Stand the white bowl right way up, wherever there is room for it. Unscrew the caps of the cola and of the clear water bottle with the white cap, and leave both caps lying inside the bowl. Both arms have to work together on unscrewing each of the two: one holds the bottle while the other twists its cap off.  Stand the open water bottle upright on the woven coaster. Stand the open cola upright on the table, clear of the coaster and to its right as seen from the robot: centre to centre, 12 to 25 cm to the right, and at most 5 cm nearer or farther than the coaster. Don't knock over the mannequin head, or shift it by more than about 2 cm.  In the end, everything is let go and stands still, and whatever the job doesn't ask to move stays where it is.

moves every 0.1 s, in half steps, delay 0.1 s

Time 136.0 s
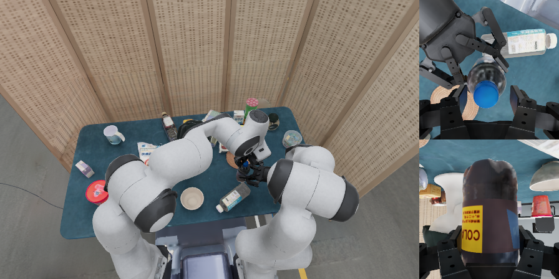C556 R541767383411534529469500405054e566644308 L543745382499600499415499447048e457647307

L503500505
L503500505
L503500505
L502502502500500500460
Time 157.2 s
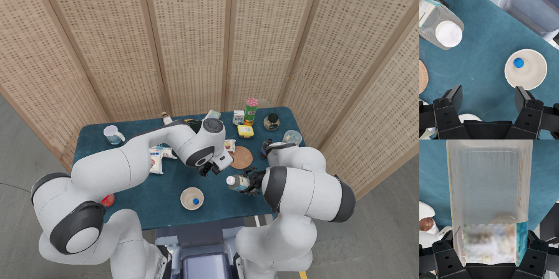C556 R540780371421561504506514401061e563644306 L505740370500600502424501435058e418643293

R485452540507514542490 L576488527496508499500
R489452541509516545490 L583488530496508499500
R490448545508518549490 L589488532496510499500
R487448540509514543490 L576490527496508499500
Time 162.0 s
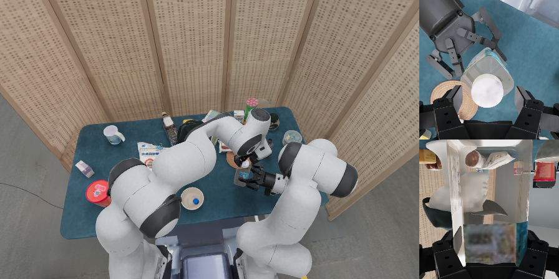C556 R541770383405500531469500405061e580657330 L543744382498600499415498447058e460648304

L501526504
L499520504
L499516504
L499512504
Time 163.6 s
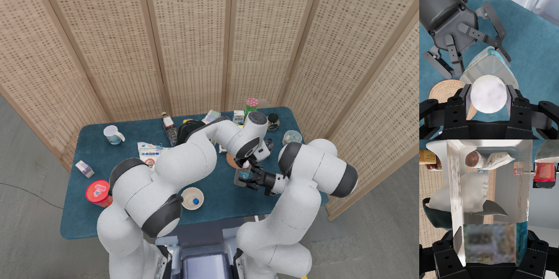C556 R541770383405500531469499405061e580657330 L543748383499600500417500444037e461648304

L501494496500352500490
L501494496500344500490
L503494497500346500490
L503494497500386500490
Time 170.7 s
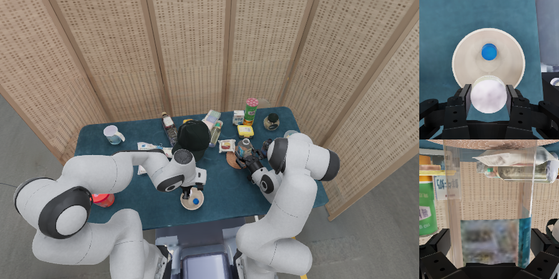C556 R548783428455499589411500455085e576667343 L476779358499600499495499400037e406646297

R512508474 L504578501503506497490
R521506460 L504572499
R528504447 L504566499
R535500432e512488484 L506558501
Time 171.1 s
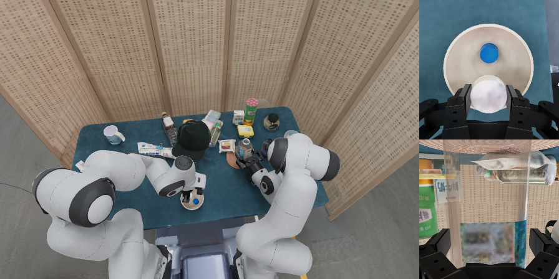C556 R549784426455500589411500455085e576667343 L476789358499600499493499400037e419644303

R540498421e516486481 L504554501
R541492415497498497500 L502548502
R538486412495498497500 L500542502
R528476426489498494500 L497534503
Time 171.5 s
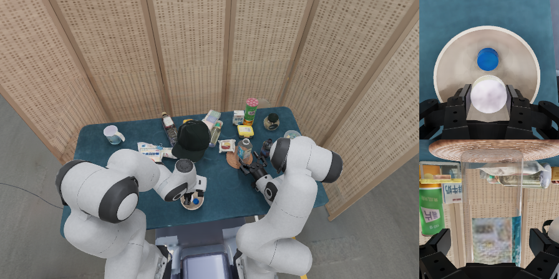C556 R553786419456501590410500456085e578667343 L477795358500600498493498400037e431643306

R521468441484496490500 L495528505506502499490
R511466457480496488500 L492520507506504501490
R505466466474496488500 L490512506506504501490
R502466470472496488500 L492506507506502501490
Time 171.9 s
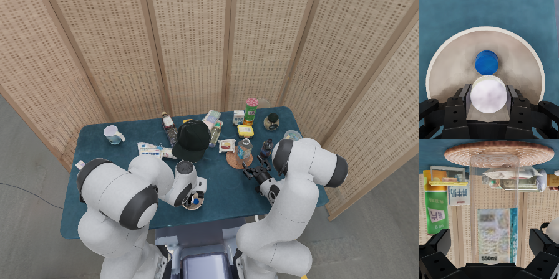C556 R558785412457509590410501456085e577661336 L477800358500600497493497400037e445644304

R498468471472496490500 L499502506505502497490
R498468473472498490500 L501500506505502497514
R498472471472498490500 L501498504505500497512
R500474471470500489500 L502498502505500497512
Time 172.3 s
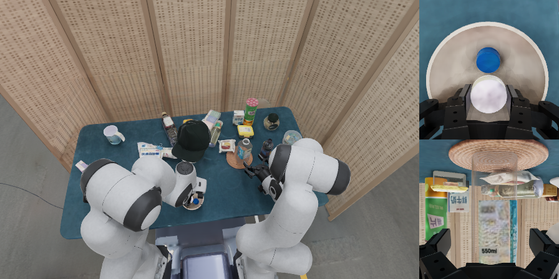C556 R558781411456522587411502455085e572653326 L477800358499600499492499400041e447644304

R500476471470500489500 L498496500502500498505
R500476471470500489500 L497498495
R502476470472500488500 L498498491
R502478470472500488500 L503476488
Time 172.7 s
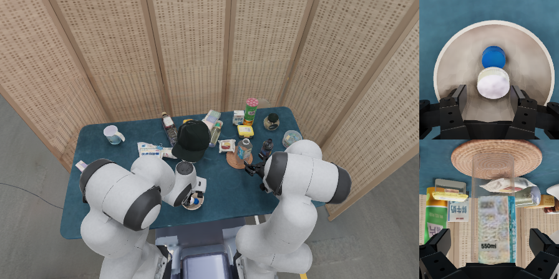C556 R558779410457533584411501455085e567648318 L476800360499600501491500400049e446644304

R505478468472500488500 L504452489
R505480468472500488500 L505422487497496495500e293498494
R506482471473500490500 L502396490495494493500e263506471
R507484475477500491500 L504386501498492489500
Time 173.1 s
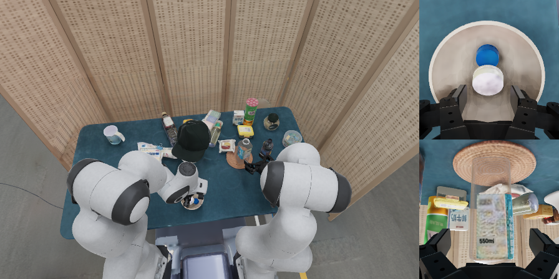C556 R558776409460545580411501455085e563645310 L476798358495600501489500401049e439643306

R509488477479500491500 L505382505501492488500
R511492480481500492500 L502394500500494492500
R512494482483500492500 L497410497501496496500
R512494484483500492500 L495424497
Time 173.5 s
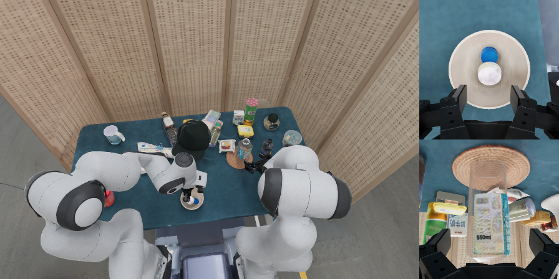C556 R558774407462553576411500455085e560643305 L478782359500600499490499400049e411645300

R511496486487500493500 L490444500
R511496486487500493500 L487454501503496503500
R513498486489500494500 L485462503503494505500
R513498486489502494500 L483464504503494505500
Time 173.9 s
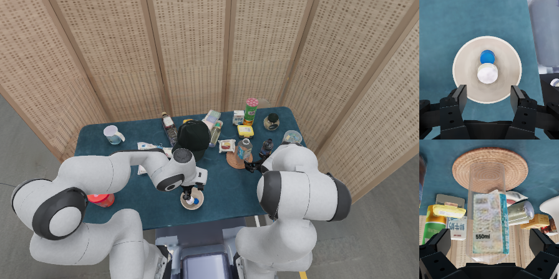C556 R558774407462556573411500454085e560643303 L479775358502600498490499401049e401648296

R513498486489502494500 L483466504503494505500
R513498488489502494500 L482466506503496503500
R510494490493500496500 L485466505503496503500
R508494493495500497500 L485466505503496503500
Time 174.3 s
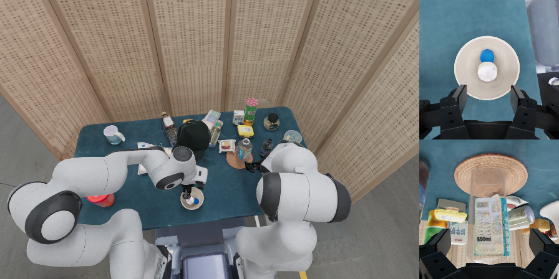C556 R559774406464560571411500454085e559643302 L479772358502600498490499401049e398649294

R503496495 L483472504503496505500
R501500496 L483478504503494505500
R498504498 L483484504503494505500
R498504498 L483488504503494505500
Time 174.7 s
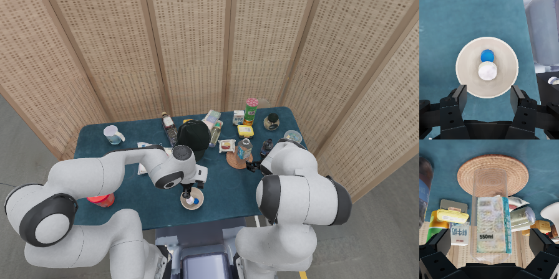C556 R560772405465561571411500455085e559642300 L479769358502600499489499401049e396650293

R498506498 L482488506503494505500
R498506498 L482488506503494505500
R498506498 L484490507503496503500
R498506498 L491492504
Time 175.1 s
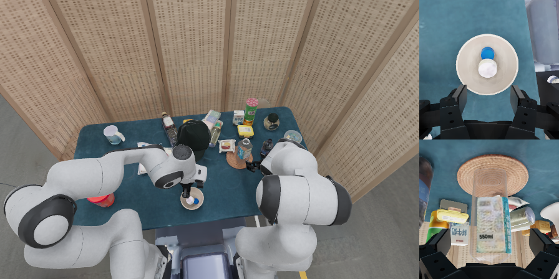C556 R560772405464561570411500455085e559642300 L478768358501600499491499400049e396650293

R498506498 L496496501
R498506498
R498504498
L500504498
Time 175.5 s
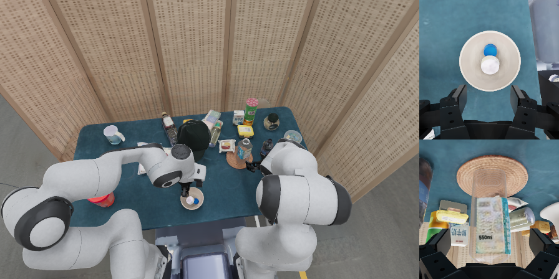C556 R559773405464562570411500455085e559642300 L477767359500600500492500400049e394651291

L500504498
L500504498
L500504498
L500504498
L500504498
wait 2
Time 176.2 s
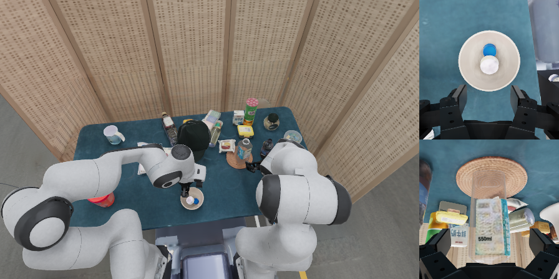C556 R559773405464562570411500455085e559642301 L476767358500600500492500400049e394651291

hold
hold
hold
hold
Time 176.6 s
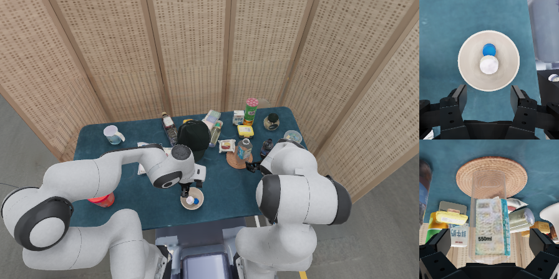C556 R559773405464562570411500455085e559642301 L476768358500600500492500400049e394651291

hold
hold
hold
hold
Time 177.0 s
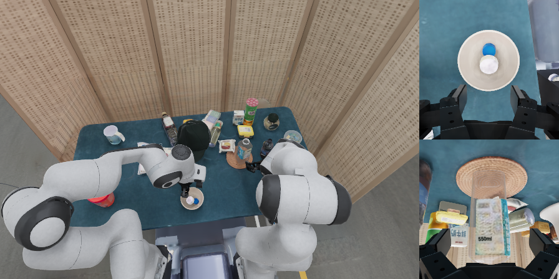C556 R559773405464562570411500455085e559642301 L476768358500600500492500400049e394651292

hold
hold
hold
hold
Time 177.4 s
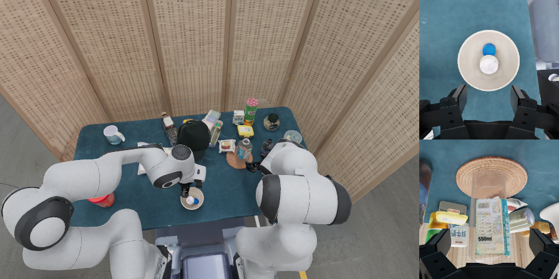C556 R559773405464562570411500455085e559642301 L476768358500600500492500400049e394651292

done
